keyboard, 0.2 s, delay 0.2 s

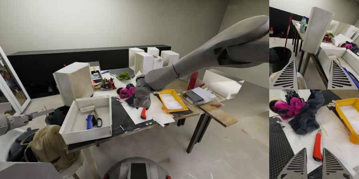R 55 506 609, 5 84 54, 99 1 -11, 55. L -547 448 502, 19 40 89, 96 -28 -8, 113. Base. Camera 590, 0 50 87, 100 0 0

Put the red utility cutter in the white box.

R> d7 f7 w1
